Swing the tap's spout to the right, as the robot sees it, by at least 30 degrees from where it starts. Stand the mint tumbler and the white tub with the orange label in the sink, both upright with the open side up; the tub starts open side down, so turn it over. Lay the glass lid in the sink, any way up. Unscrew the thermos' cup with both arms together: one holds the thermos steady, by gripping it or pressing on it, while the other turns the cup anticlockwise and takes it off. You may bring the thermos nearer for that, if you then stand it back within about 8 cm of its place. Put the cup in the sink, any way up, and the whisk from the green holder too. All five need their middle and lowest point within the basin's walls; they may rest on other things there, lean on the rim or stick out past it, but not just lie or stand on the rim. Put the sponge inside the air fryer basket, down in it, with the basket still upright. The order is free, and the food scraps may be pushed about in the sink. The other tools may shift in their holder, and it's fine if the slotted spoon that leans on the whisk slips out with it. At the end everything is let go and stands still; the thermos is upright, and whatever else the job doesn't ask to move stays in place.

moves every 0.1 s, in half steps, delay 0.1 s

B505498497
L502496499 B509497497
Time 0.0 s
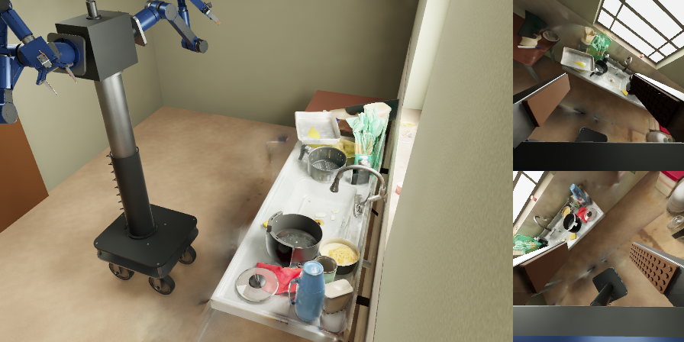C536 R331642567552584482423537449075 L448640797574560470495460408076 E500543

L502496499 B514495497
L504496498 B517494496
L504496498 B518493496
B518493496
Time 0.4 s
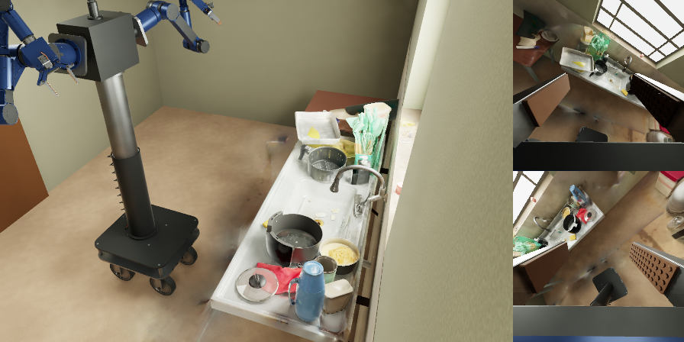C536 R333642564552584482422537449075 L451640794574560470495461408076 E500543

B518493495
B518493495
B518492496
B518492496
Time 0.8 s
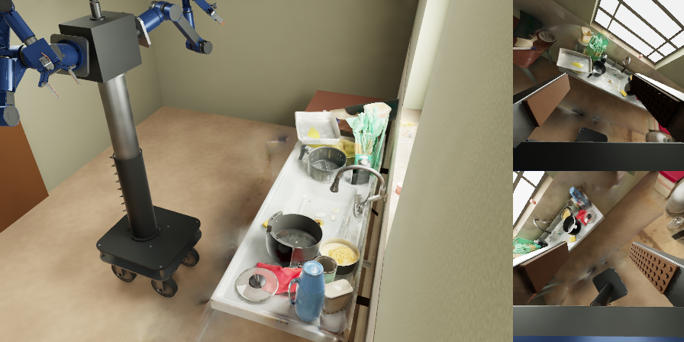C536 R335642561552584481422537450075 L456640789574560469494460408076 E500543

B518492496
B518493496
B518493495
B518493495
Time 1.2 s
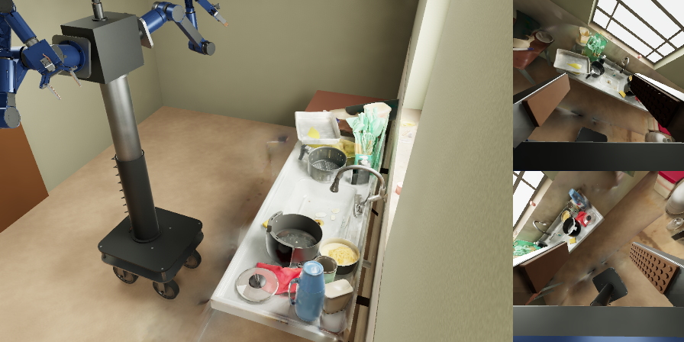C536 R338642557552584481421537450075 L460640785574560469493460408076 E500543

B518493496
B518493496
B518493496
B518493496
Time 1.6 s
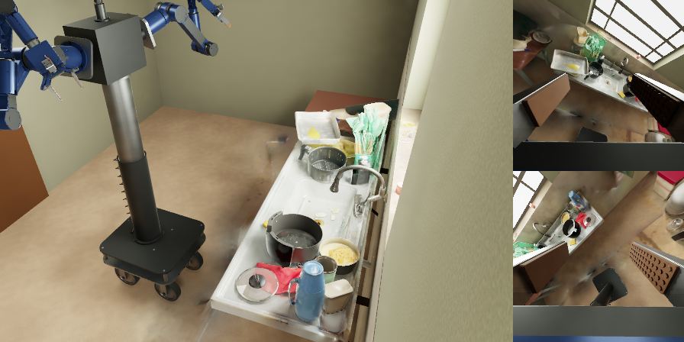C536 R341642554551584480421537451075 L465640780573560468493460409076 E500543

B518493495
B518493495
B519493495
B519493495
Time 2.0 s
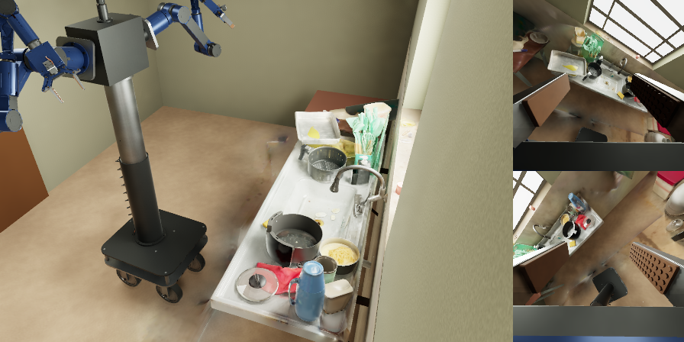C536 R343642550551584480421537452075 L470640775573560467492460409076 E500543

B519493496
B518492496
B518492496
B518492496
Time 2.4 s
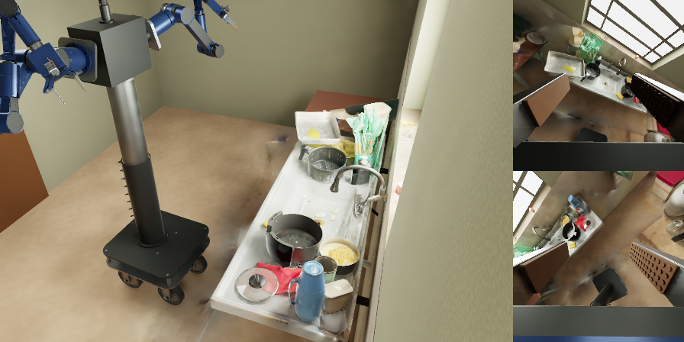C536 R346642547551584479420537452075 L474640771573560467491460409076 E500543

B518493496
B518493496
B518493496
B518493495
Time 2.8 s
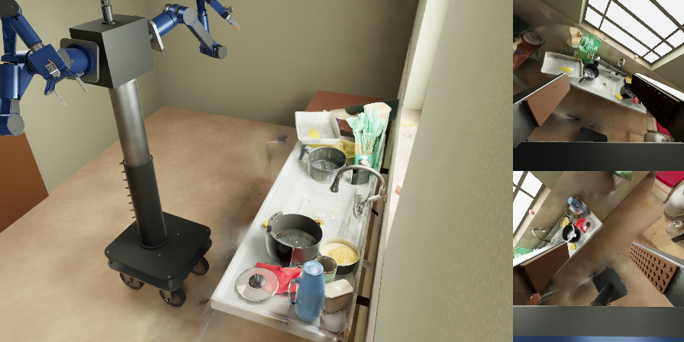C536 R348642543551584479420537453075 L478640766573560466490460409076 E500543

B518493495
B518493495
B518493496
B518493496
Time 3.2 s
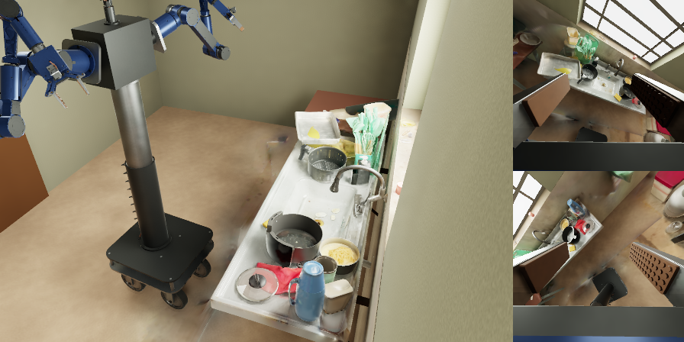C536 R350642540551584479419537454075 L482640762572560466490460409076 E500543

B518493496
B519493496
B519493495
B519493495
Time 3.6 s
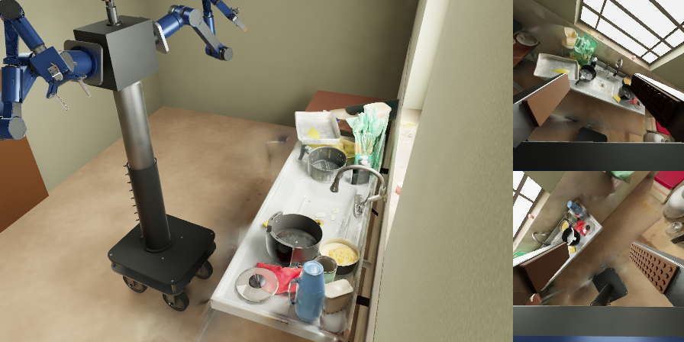C536 R353642536551584478419537454075 L486640757572560465489460409076 E500543

B518493495
B518493496
B518493496
B518493496
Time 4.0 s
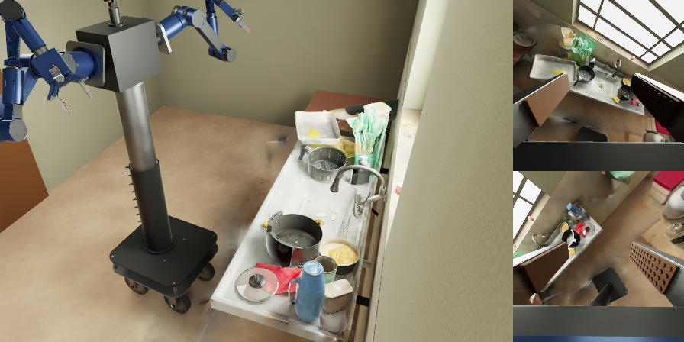C536 R355642532550584478419537455075 L491640752572560464488460409076 E500543

B518493496
B518492495
B518492495
B518492496
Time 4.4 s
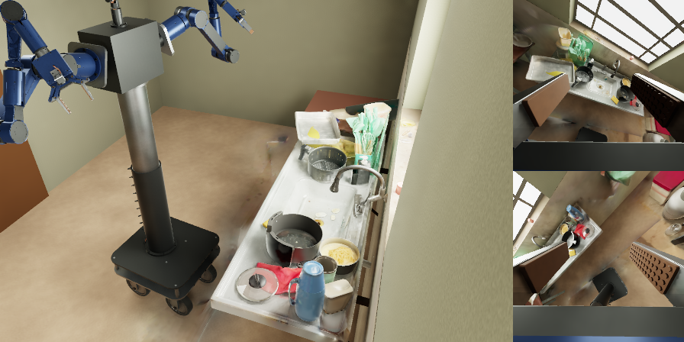C536 R358642529550584477418537456075 L495640748571560464487460409076 E500543

B518493496
B518493496
B518493496
B518493495
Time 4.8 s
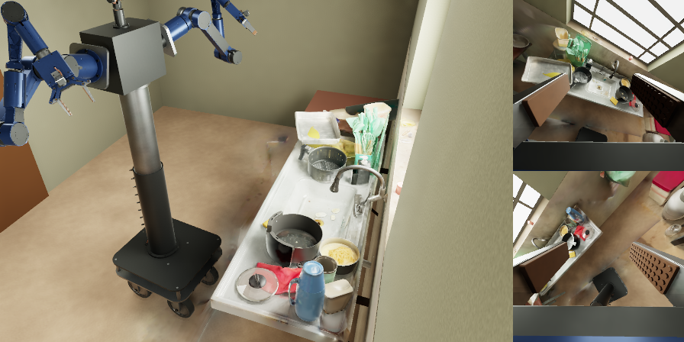C536 R360642525550584477418537456075 L499640742571560463487460409076 E500543

B519493495
B519493496
B519493496
B518493496
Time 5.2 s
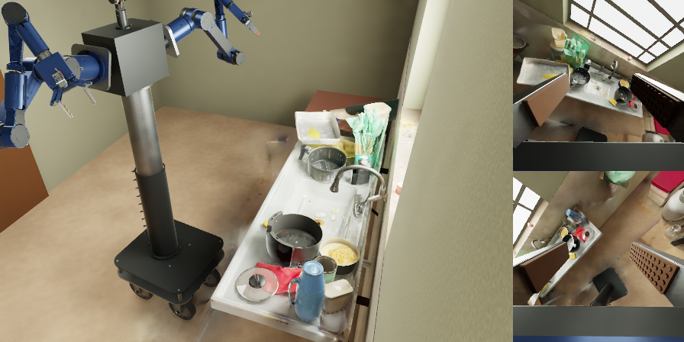C536 R363642521550584477418537457075 L503640737571560463486460409076 E500543

B518493496
B518493495
B518493495
B518493496
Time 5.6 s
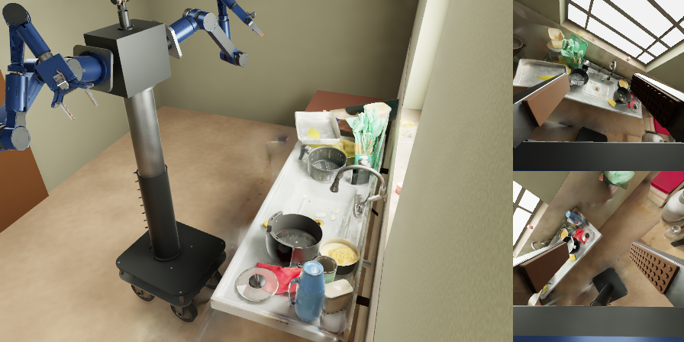C536 R365642518550584476417537458075 L507640733570560462485460409076 E500543

B518493496
B518493496
B518493496
B519493496
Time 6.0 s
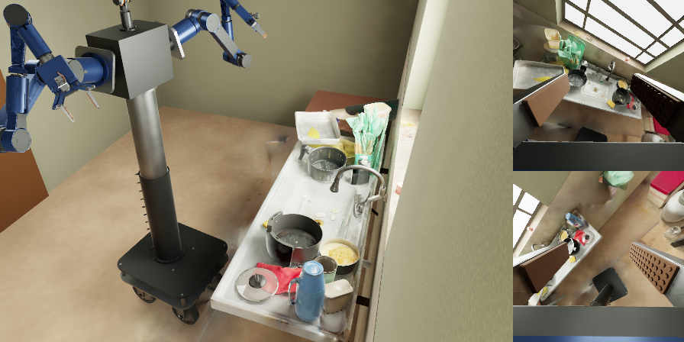C536 R367642514549584476417537458075 L511640728570560462484460410076 E500543

B519493495
B519493495
B518493495
B518493496
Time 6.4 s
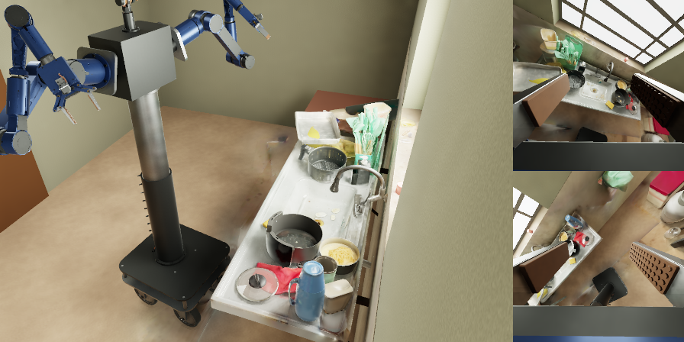C536 R369642510549584475417537459075 L515640723570560461484460410076 E500543

B518493496
B518493496
B518493496
B518493496
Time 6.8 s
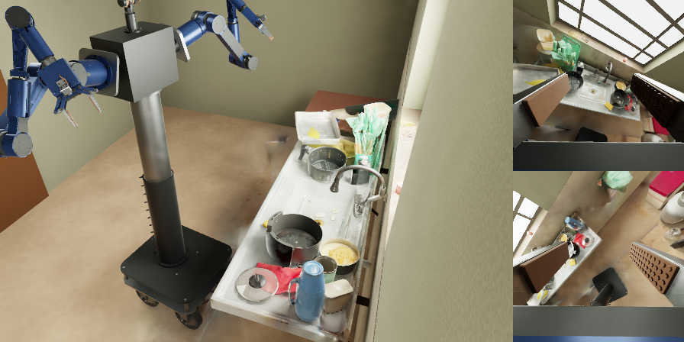C536 R371642507549584475416537460075 L519640719570560460483460410076 E500543

B518493496
B518493495
B518493495
B518493495
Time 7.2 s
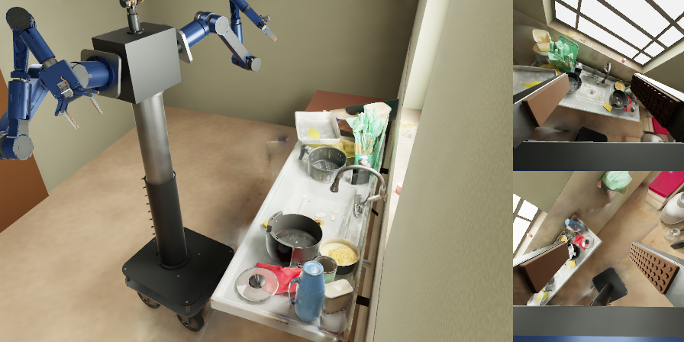C536 R373642503549584475416537460075 L523640714569560460482460410076 E500543

B518493496
B519493496
B519493496
B519493496
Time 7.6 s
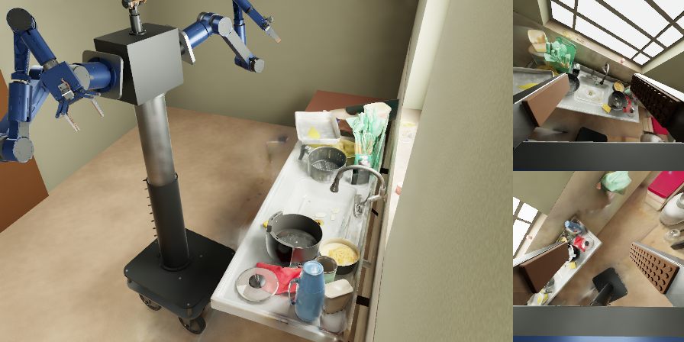C536 R376642499549584474416537461075 L526640709569560459482460410076 E500543

B518492495
B518492495
B518493496
B518493496
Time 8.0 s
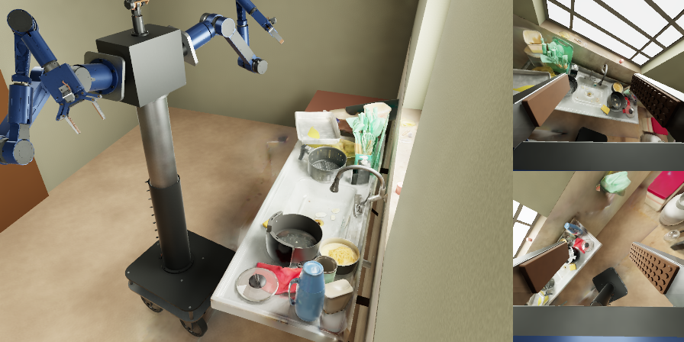C536 R377642495548584474415537462075 L530640704569560459481460410076 E500543

B518493496
B518493496
B518493495
B518493495
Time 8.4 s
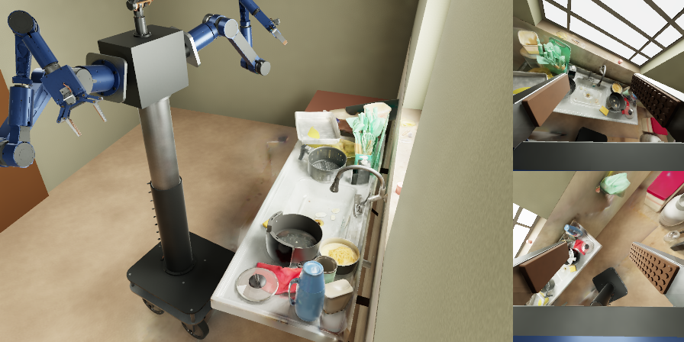C536 R380642492548584473415537462075 L534640699568560458480460410076 E500543

B519493496
B519493496
B519493496
B518493496
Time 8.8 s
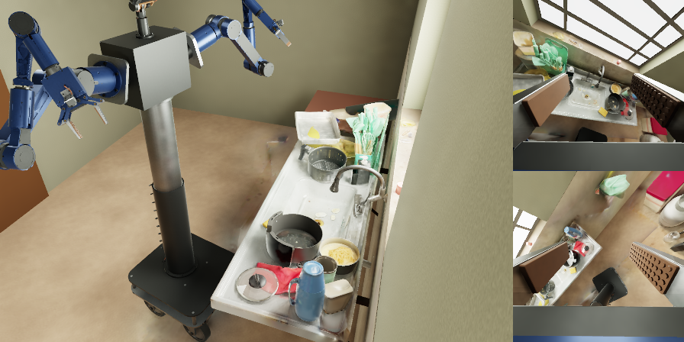C536 R382642488548584473415537463075 L538640694568560458479460411076 E500543

B518493495
B518493495
B518493495
B518493496
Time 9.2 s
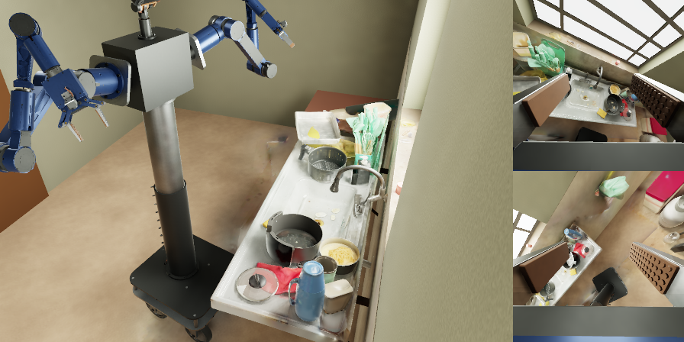C536 R384642484548584473414537464075 L541640688568560457479460411076 E500543

B518493496
B518493496
B518493496
B518493495
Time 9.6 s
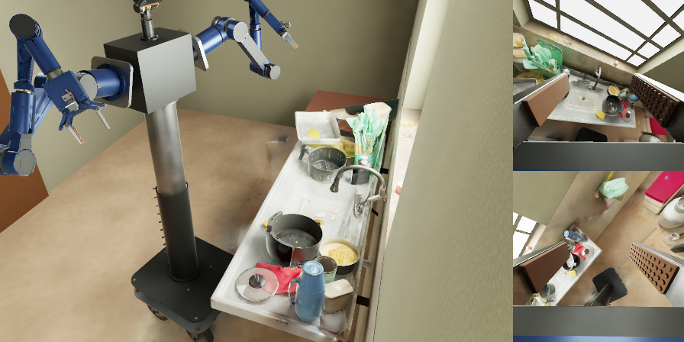C536 R386642480548584472414537465075 L545640683567560457478460411076 E500543

B518493495
B518493496
B519493496
B519493496
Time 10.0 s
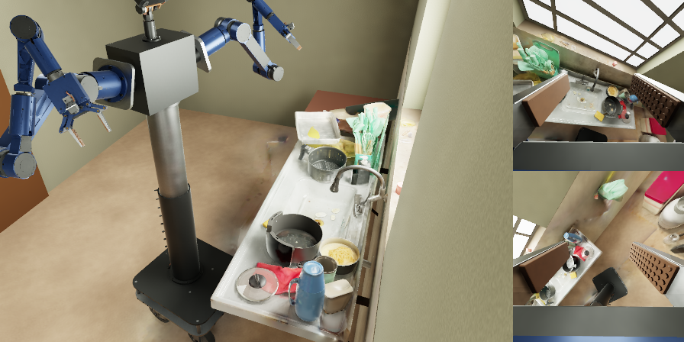C536 R387642476547584472414537465075 L548640678567560456477460411076 E500543

B519493495
B519493495
B518493496
B518493496
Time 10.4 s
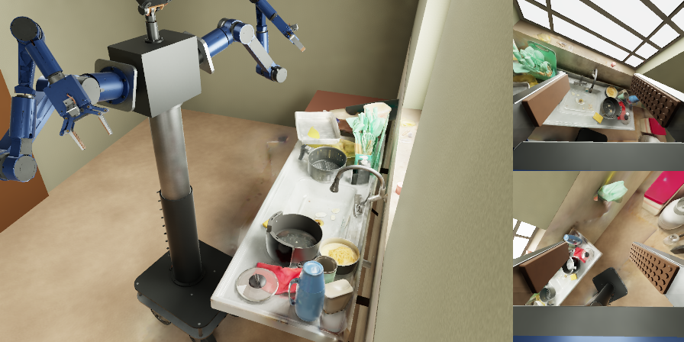C536 R389642472547584471414537466075 L552640673566560455476460411076 E500543

B518493496
B518493496
B518493495
B518493495
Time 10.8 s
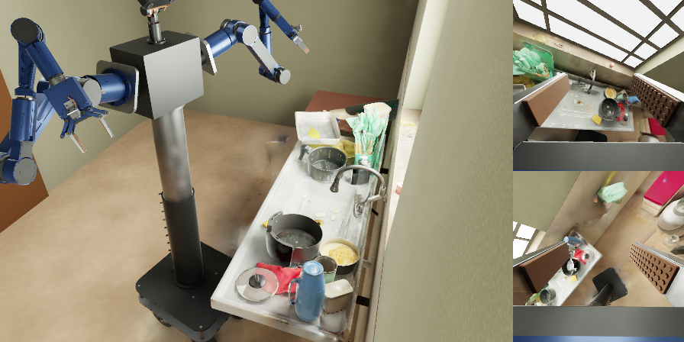C536 R392642468547584471413537467075 L556640667566560455476460412076 E500543

B518493495
B518493496
B518493496
B518493496
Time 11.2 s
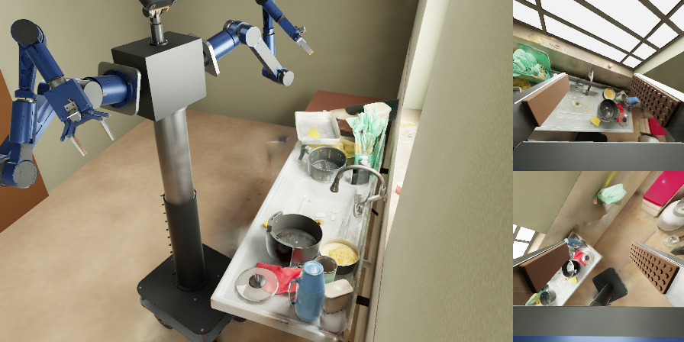C536 R393642465547584471413537467075 L559640663566560454475460412076 E500543

B519493496
B519493495
B519493495
B518493496
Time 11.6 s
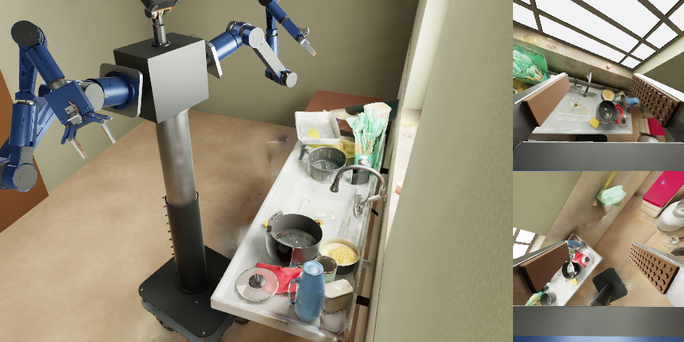C536 R395642461546584470413537468075 L562640657565560454474460412076 E500543

B518493496
B518493496
B518493496
B518493495
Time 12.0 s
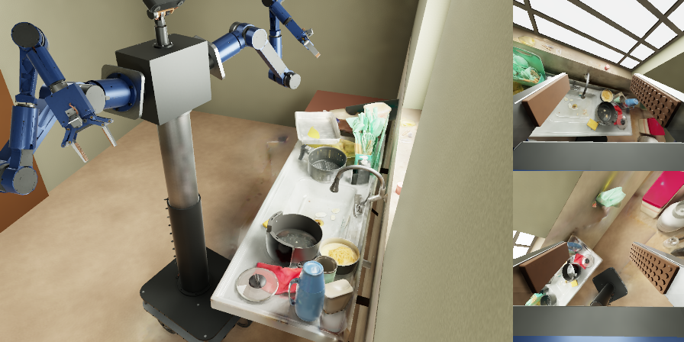C536 R397642457546584470413537469075 L566640652565560453474460412076 E500543

B518493495
B518493495
B519493496
B519493496
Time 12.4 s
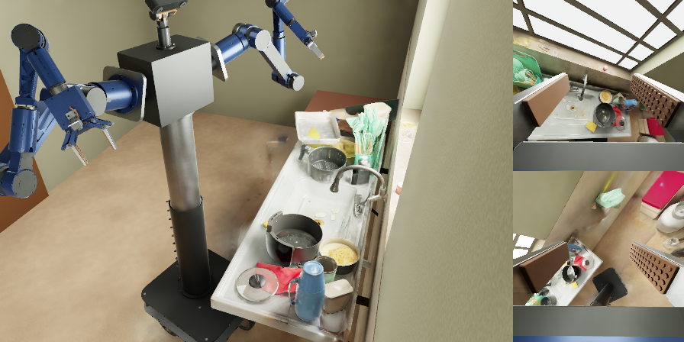C536 R398642452546584470412537470075 L569640646565560453473460412076 E500543

B519493496
B518493496
B518493496
B518494495
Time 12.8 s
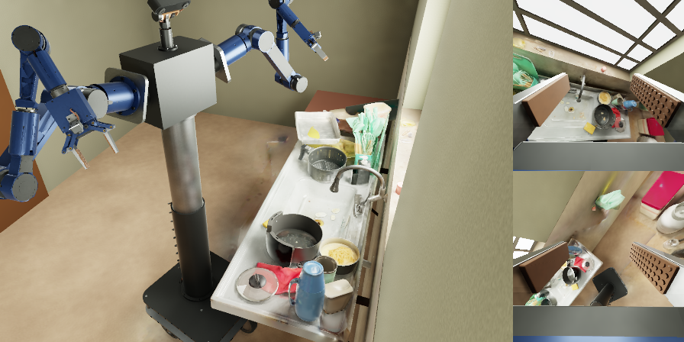C536 R400642449546584469412537470075 L572640641564560452472460413076 E500543

B518494495
B519493496
B518493496
B518493496
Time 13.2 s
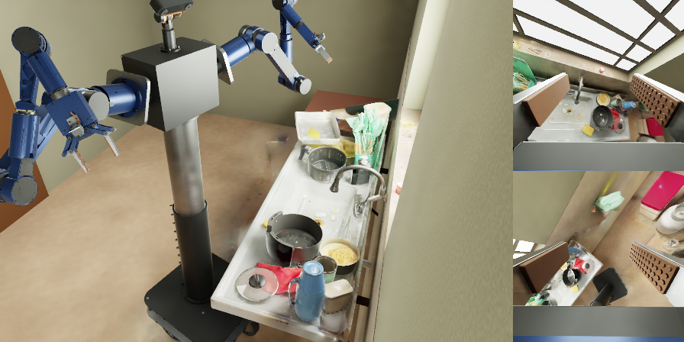C536 R402642445545584469412537471075 L576640636564560452471460413076 E500543

B518493496
B518493495
B519493495
B519493495
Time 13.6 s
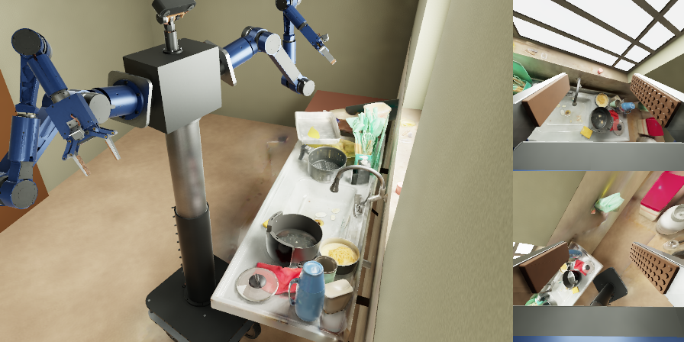C536 R403642441545584468412537472075 L579640631563560451471460413076 E500543

B519493496
B519493496
B518493496
B518493496
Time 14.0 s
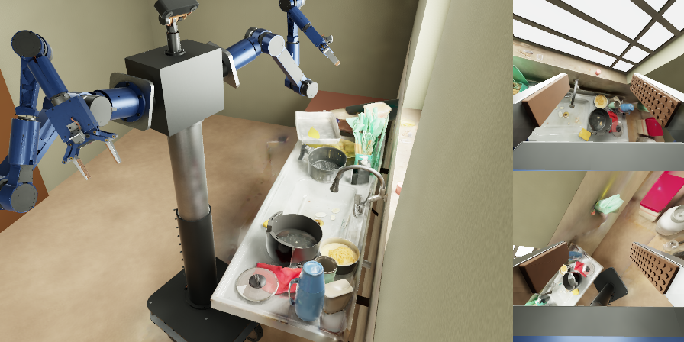C536 R405642437545584468411537472075 L582640625563560451470460413076 E500543

B518493496
B518493495
B518493495
B518493496
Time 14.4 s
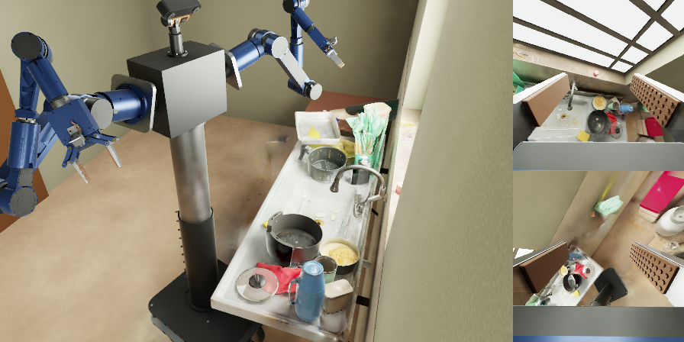C536 R407642433545584468411537473075 L585640620563560450469460414076 E500543

B518493496
B518494496
B519494496
B519494495
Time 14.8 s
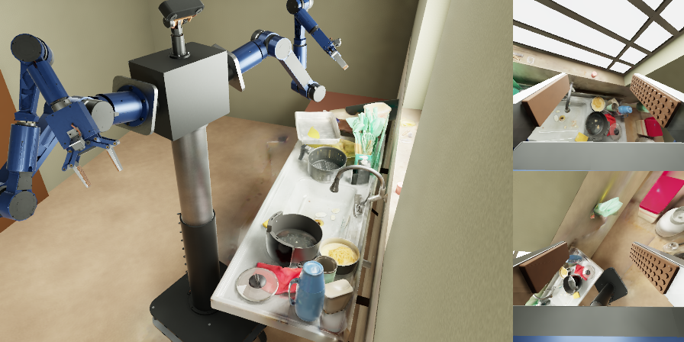C536 R408642429544584467411537474075 L588640615562560450469460414076 E500543

B519493495
B518493495
B518493496
B518493496
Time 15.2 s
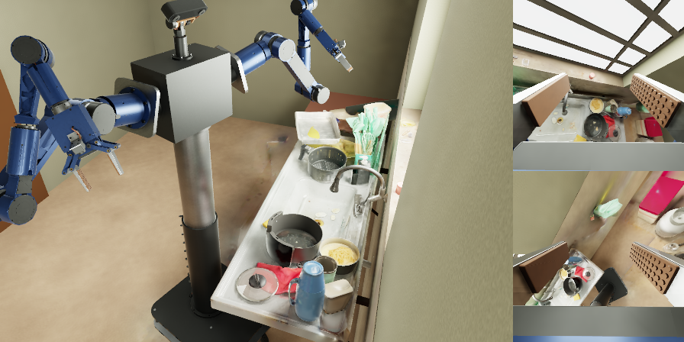C536 R410642425544584467411537475075 L591640609562560449468460414076 E500543

B518493496
B518493496
B518493495
B518493495
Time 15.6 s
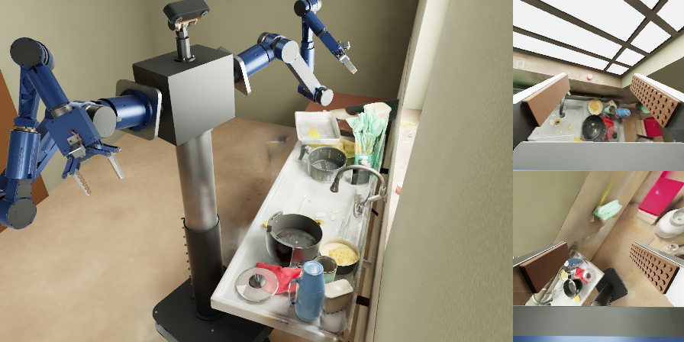C536 R411642421544584467410537475075 L594640604561560449467460414076 E500543

B518493496
B519493496
B519493496
B519493496
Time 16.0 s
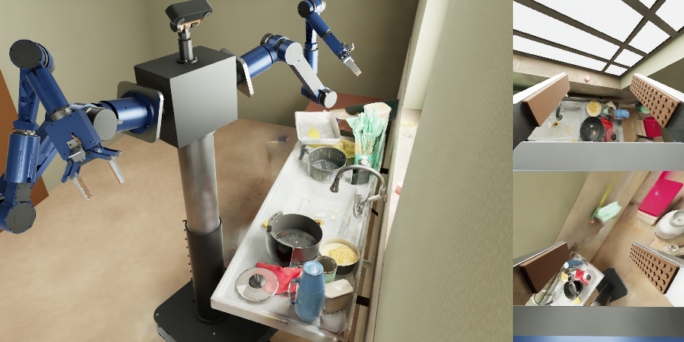C536 R413642416543584466410537476075 L597640597561560448466460415076 E500543

B514495497
B509497498
hold
hold
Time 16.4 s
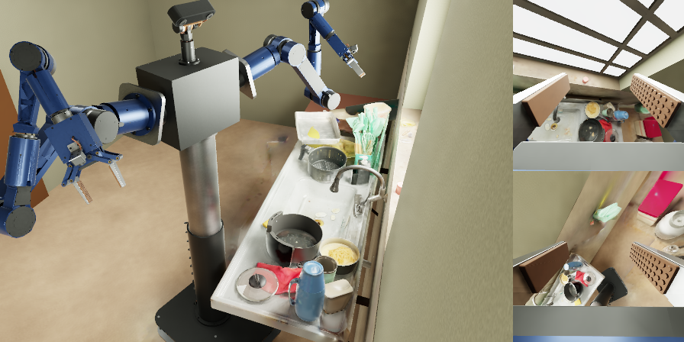C536 R414642414543584466410537476075 L599640594561560448466460415076 E500543

hold
hold
R516516510504510505500 L509524508508496503500
R533532519508518506500 L522550516516492510500
R549556529512530514500 L535586528529486518500
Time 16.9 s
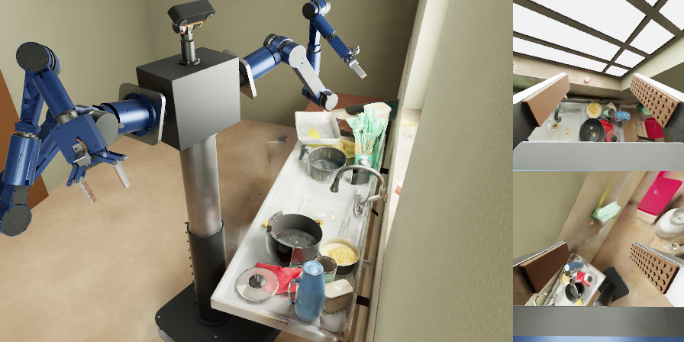C536 R419646417538586466408536487075 L603646595560566455471465411076 E500543

R564570537516538515500 L544610536537482521500
R571580542517542517500 L545634548541480525500
R574588545518544521500 L542644551542480527500
R575592546517542522500 L531648550539486530500
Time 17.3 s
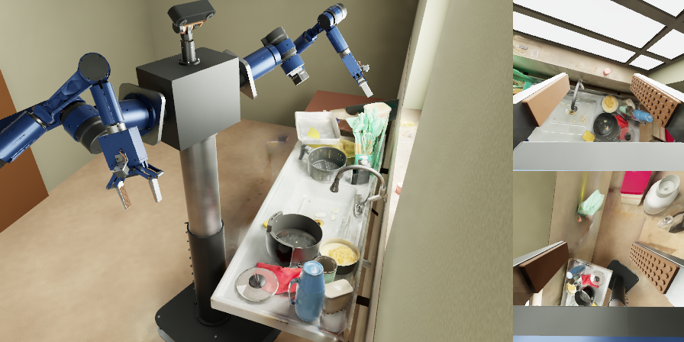C536 R434661426521593468406528519075 L612668602554582479487483402076 E500543

R576592548517540520500 L520650544533492532500
R576594550518538514500 L507650542525494531500
R575594549516540510500 L495648539519498531500
R572594549515538508500 L483644536512502532500
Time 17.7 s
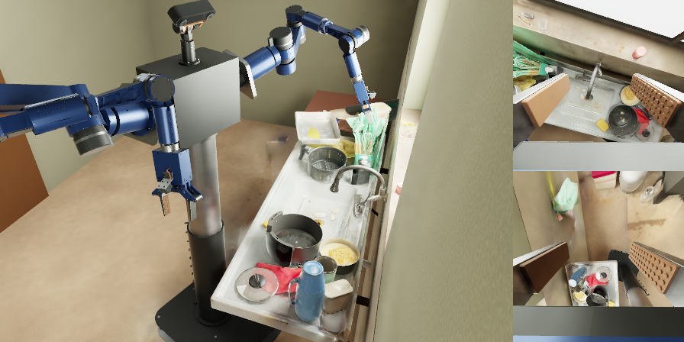C536 R451680436504597477416515551075 L615699609535594497493499400076 E500543

R574598552515536505500 L475648538508502533500
R574600552514536501500 L473644536505502530500
R573600550513534499500 L474638531505502527500
R572600552513534497500 L480626523504502523500
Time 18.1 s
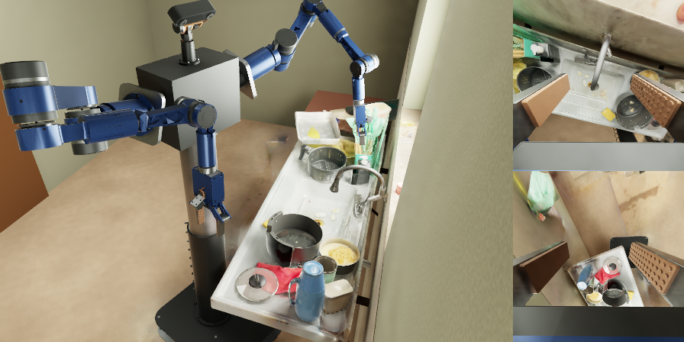C536 R468700446499599488434509574075 L612729615514599499492500400076 E500543

R570600553512534492500 L485616516503502519500
R567602550508532491500 L488606511502500514500
R567602550506530489500 L493598504501500510500
R567604553508530488500 L494594500502500509500
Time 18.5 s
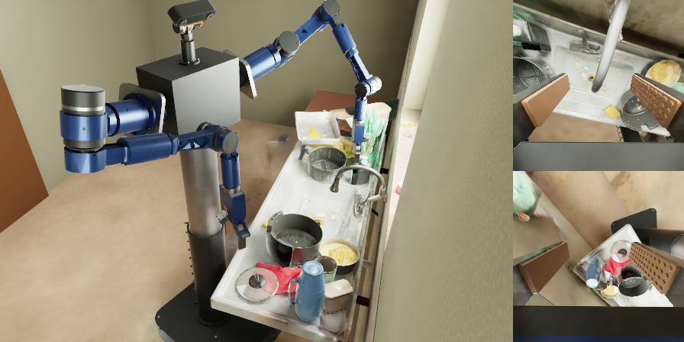C536 R485721456505600494456508589075 L610751617504600500491500400076 E500543

R566604551507530486500 L492592497502500509500
R564604553507530486500 L487558466500500506500
R564604553507528486500 L481524439
R562602550505526488500 L487506427498498501500
